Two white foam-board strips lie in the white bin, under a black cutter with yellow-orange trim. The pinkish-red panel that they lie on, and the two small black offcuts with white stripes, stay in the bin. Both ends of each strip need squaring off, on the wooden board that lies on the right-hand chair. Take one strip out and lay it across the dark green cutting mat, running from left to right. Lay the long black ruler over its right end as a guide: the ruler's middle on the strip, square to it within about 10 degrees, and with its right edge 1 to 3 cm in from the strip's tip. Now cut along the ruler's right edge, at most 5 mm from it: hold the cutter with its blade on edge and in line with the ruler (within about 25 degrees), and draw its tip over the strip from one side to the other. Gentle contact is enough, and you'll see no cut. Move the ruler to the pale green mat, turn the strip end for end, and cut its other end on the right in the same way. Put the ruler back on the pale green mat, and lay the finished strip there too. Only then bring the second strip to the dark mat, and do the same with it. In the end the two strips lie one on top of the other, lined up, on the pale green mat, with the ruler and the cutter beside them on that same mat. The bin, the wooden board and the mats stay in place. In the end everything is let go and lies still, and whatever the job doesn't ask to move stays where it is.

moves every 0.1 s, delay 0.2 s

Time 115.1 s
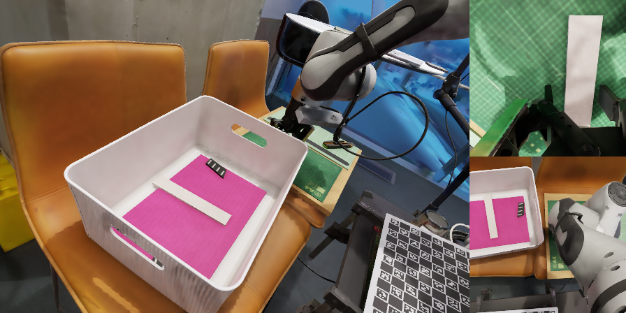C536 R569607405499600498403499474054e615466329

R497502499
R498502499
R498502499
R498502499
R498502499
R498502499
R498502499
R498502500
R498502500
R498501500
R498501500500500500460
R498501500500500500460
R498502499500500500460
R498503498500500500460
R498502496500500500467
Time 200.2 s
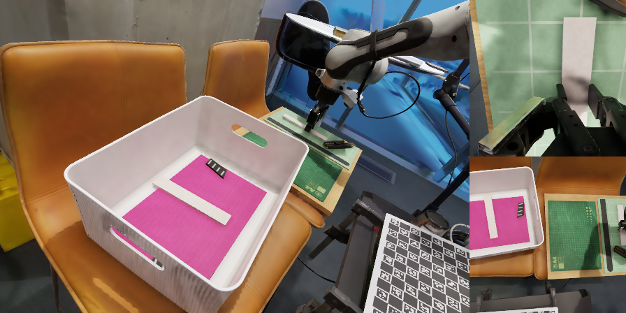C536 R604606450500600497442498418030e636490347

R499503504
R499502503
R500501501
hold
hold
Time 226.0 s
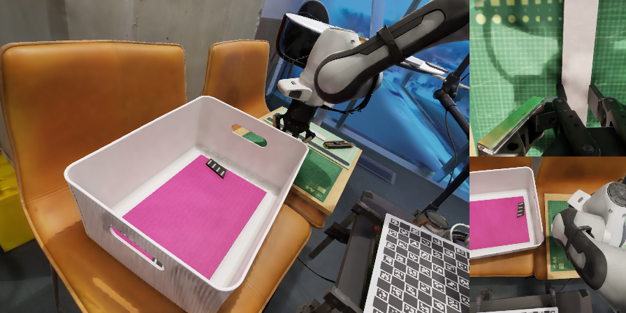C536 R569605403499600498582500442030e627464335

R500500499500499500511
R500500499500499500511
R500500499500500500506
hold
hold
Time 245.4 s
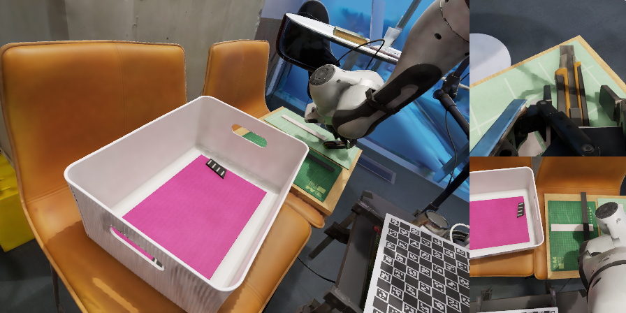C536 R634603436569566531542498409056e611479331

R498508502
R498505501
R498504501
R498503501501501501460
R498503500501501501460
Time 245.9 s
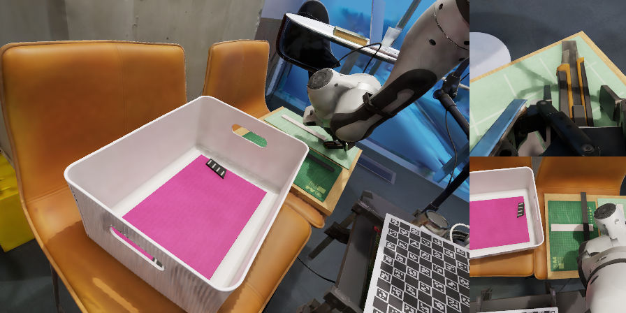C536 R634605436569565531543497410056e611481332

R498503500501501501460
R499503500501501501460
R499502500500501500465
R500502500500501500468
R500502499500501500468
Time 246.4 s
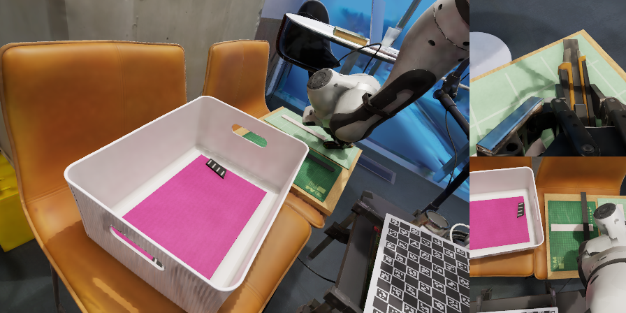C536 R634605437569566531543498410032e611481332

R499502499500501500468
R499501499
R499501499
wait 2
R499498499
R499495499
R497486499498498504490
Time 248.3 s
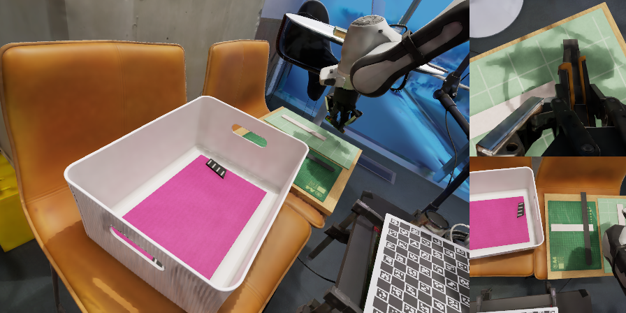C536 R618588437533592519553499415032e630460334

R464477474487486521490
R464479473486486520490
R464482474486486520490
R464484476487486520490
R464488479487486520490
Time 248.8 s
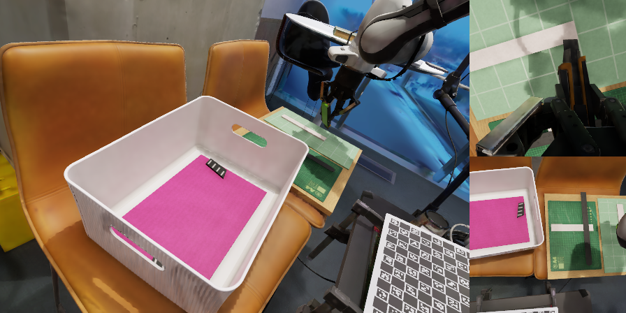C536 R602581432501600506563504422032e641455334

R465492482487486520490
R466498484487486521490
R468503487488486521490
R478506490492488515490
R481508492492489515490
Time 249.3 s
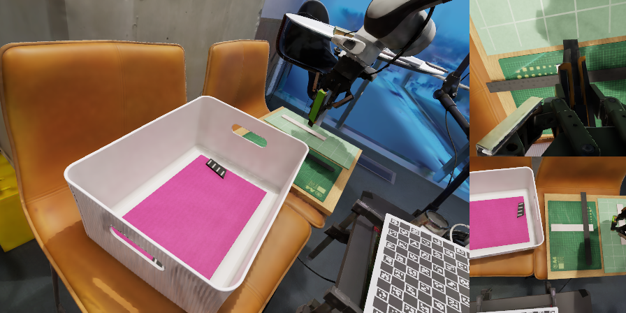C536 R588576426474596488570510429032e649457337

R481508490491489515490
R484506490493490512490
R486508492493490512490
R488509491494490512490
R489508491495491509490
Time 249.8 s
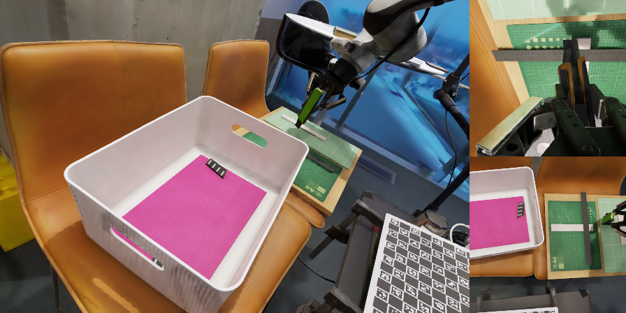C536 R581577425457587476572517433032e653465343

R491509491495491509490
R492510491495491509490
R493508491496492507490
R494509491497493506490
R494510491497493505490
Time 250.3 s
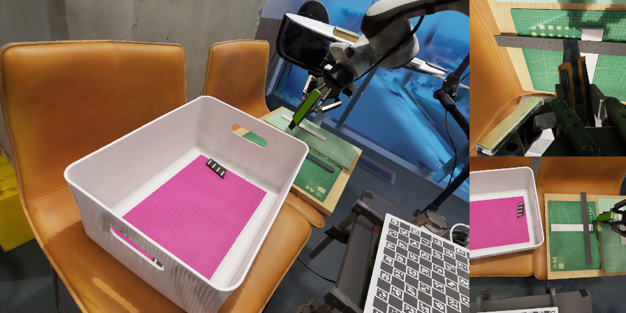C536 R578579424448579467573522436032e655473347

R494509490498493504490
R495509490499493503490
R496508489499494501490
R497506489500494500490
R498504488500495500490
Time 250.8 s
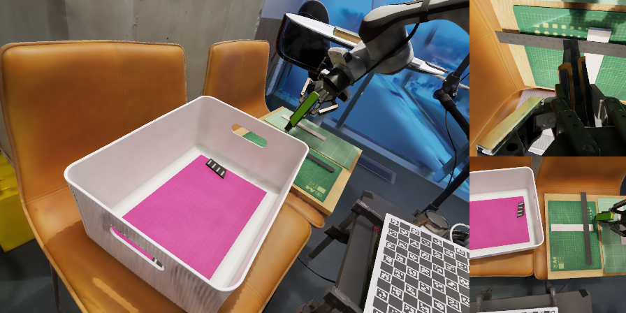C536 R577582425444575464573524436032e656479349

R498503488500494500490
R498503488500495500490
R498503488500495499490
R498504490500496499490
R499503491500496499490
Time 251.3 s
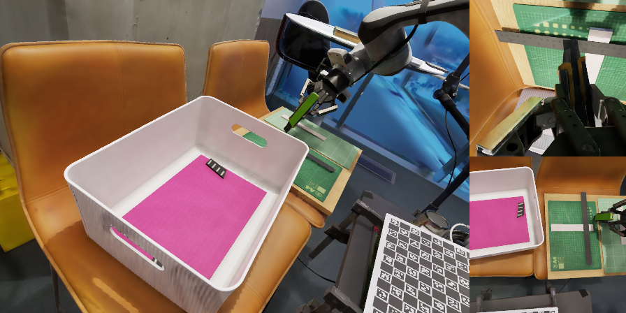C536 R577582424444574463574525437032e656480349

R501503494
R503503496
R504502499
R503501499
R502500499
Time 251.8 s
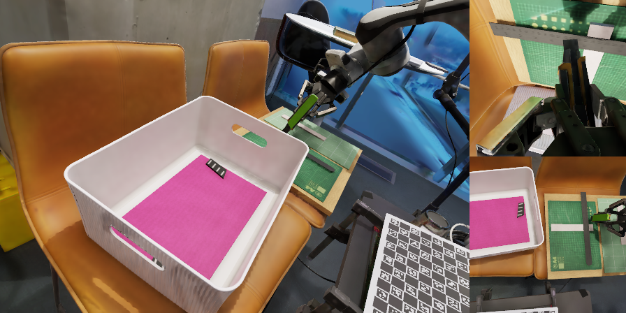C536 R576583422445574461576525440032e655480349

R501499499
R501498499
R501498499
R501498499
R501498499
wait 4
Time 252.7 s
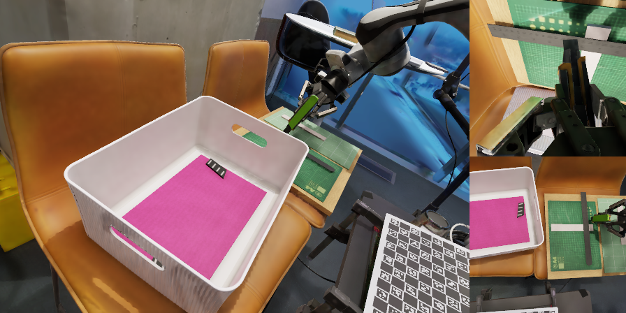C536 R577583422446574461576525440032e655480349

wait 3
R500502500
R501503498
R502505497
R503506496
R503506497
R504506498
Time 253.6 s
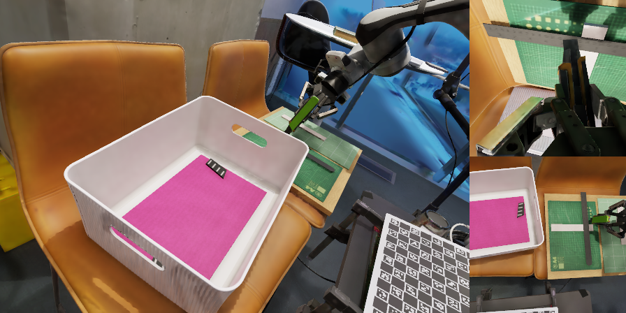C536 R577584421446574460577524441032e655479349

R502504500
R501502502
R500501503
R499500503
R499500503
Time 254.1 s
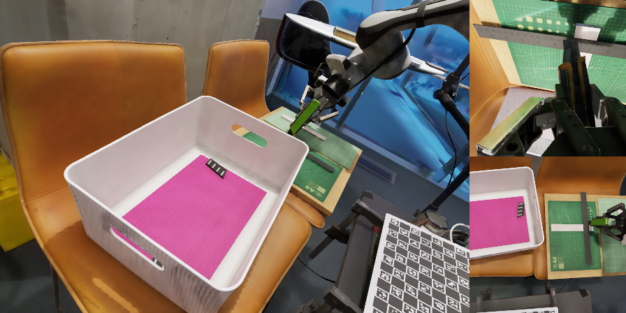C536 R578585419447574459577523441032e656479349

R499500501
R498499501
R498499500
R498499500
R498499500
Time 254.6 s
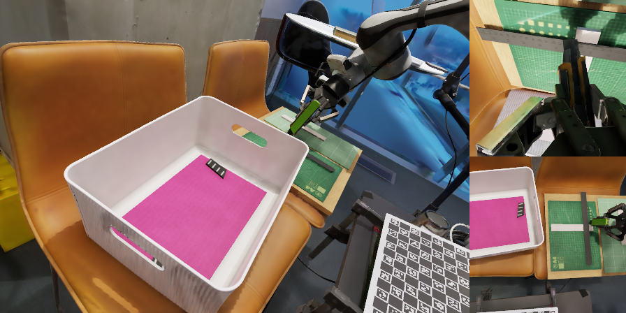C536 R579586420446575461577524440032e656478348

hold
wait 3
R501502499
R501504498
R502505498
R502505498
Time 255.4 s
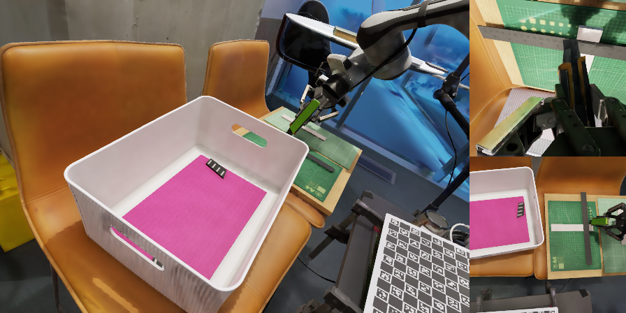C536 R578585420446574461576524440032e656478348

R504504497
R505502495
R507502493
R509502492
R510502491
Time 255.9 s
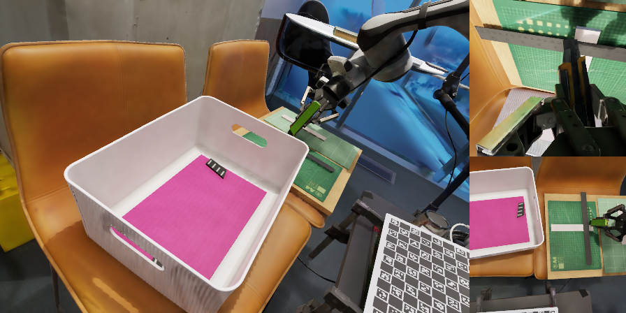C536 R579586419445574461576525440032e657478348

R511502491
R511502490
R511502490
R509502492
R506502494
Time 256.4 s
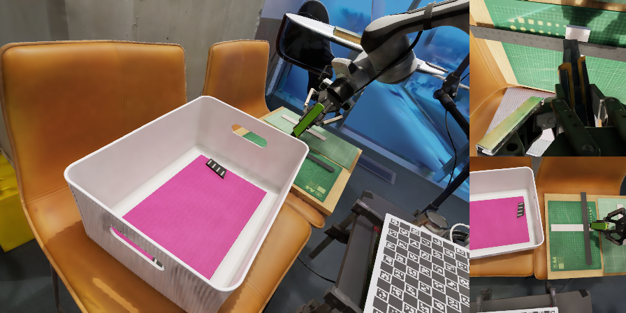C536 R582586417445574461576525440032e659476348

R504502496
R502502497
R502502498
R502502498
R502502499
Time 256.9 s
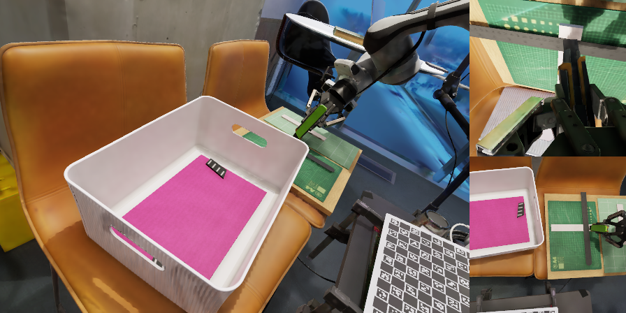C536 R583586416445574461576525440032e660474347

R502502500
R502502500
R502502500
R502502500
R502502500
R502502500
R502502500
R501502500
R505502498
R508501496
R510500494
R511500493
R511496493
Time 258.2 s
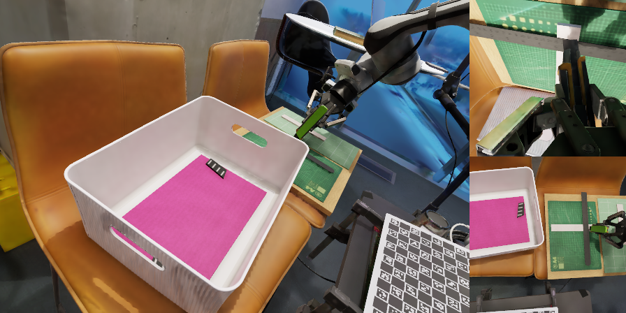C536 R584586415446574461576525440032e660473347

R509491495
R506485498
R503479500
R500478501
R497480500e509490495
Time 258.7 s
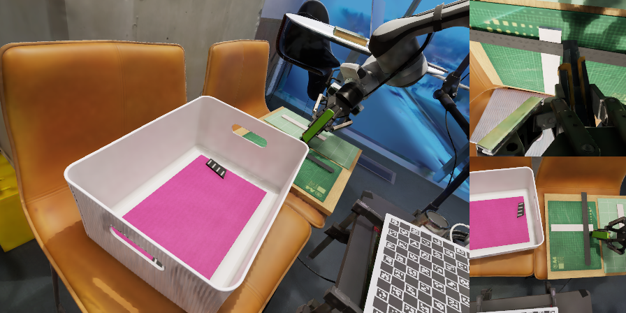C536 R589587413447575461577523440032e662471346

R496480500502502498490e506485493
R497480501503503496490
R500479504507506489490
R503478505510508484490
R506478506512509480490
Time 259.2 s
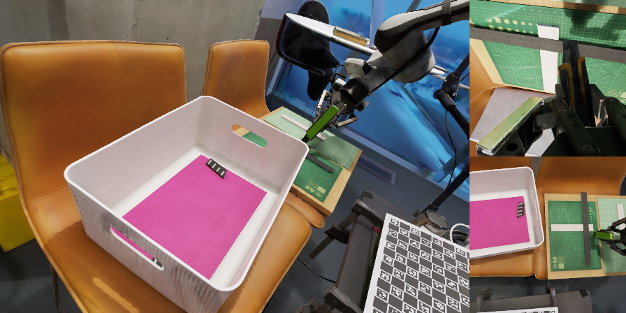C536 R591583414449577463577523440032e663467344

R510479506513510477490
R514482507513510476490
R517485509514511476490
R520488511514511477490
R521491512514511477490
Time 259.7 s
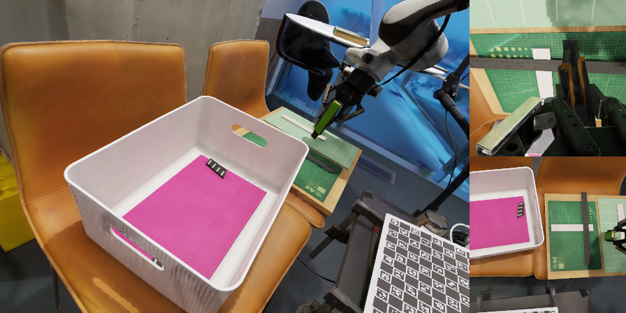C536 R596579417467592480575513435032e657455337

R522494513514511477490
R522496514515511478490
R521499515515511478490
R520501516515511478490
R520504517515511479490
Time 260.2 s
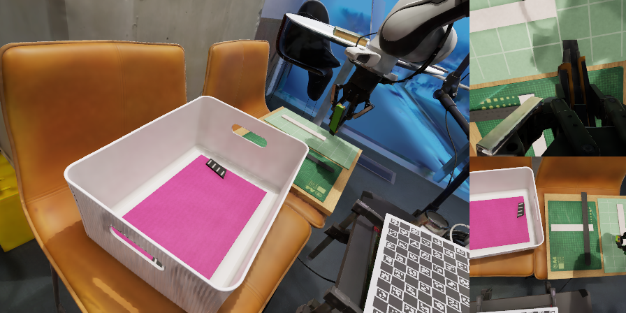C536 R608579422496600499570502428032e648448331

R518507518515510479490
R517510518515510479490
R516515519516510479490
R514520520516510479490
R512524521516509479490
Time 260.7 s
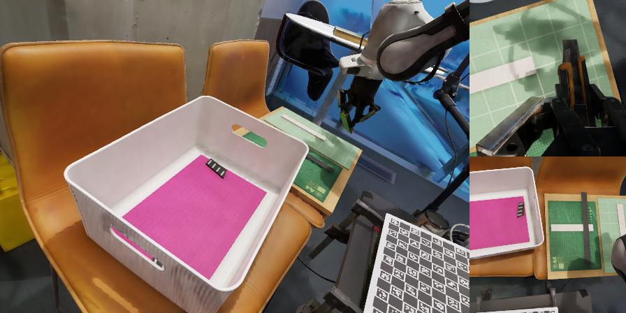C536 R622580427526595515560496420032e638448328

R509526523515509480490
R507527525515509480490
R504527525514508481490
R502528524513507482490
R498527522512505484490
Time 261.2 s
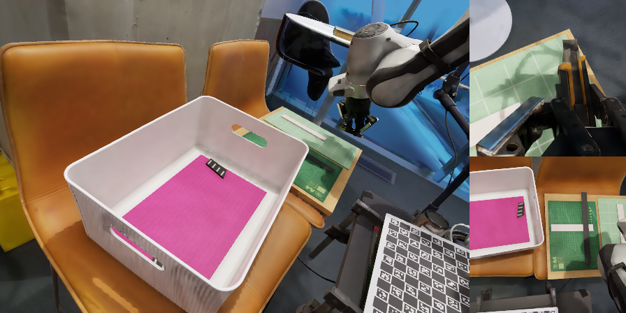C536 R632587430551582524550495413032e626456329

R496527520511504486490
R493525518509503489490
R491524516508502492490
R489522515506501495490
R488520513505501497490
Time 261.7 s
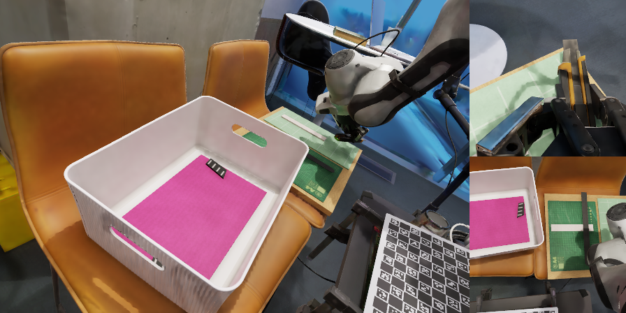C536 R636595433566570528543495410032e618468331

R487515512504501498490
R486513510504500498490
R486513509504500499490
R486513507503500499490
R486512507503500499490
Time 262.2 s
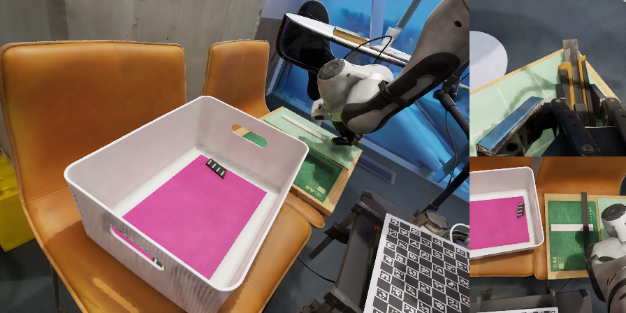C536 R637599435568567529542496409032e616473332

R486514507503500499490
R486515507503500499490
R486516507503500499490
R486516507503500500490
R486514507503500500490
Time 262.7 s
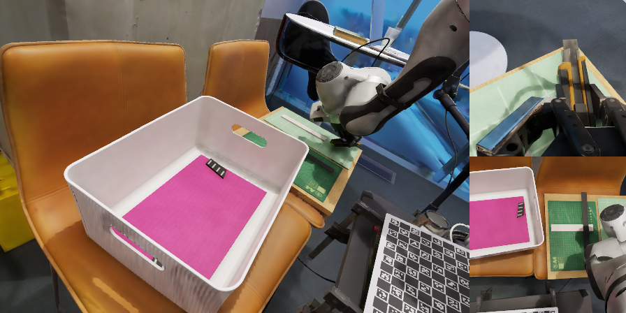C536 R637601435569567529542496410032e615475333

R486512507503500500490
R486511507503500500490
R486510507503500500490
R486510506503500500490
R486510506503500500490
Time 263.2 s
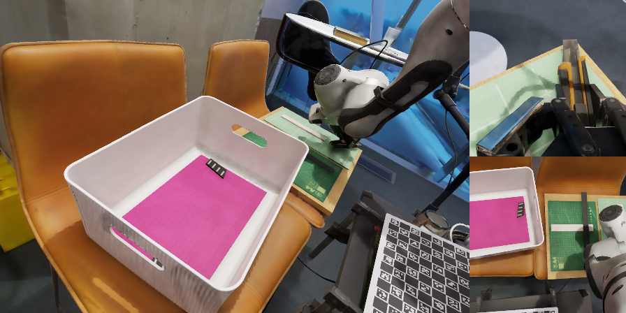C536 R637602435569566529542496410032e615476333

R487509505
R489507504
R494503503
R498500502
R501498501
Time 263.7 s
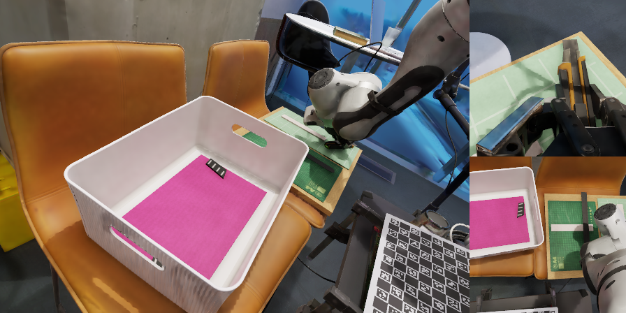C536 R634605436569565531543498410032e614479334

R502498500
R501499499
R500499498
R499499497
R499498497
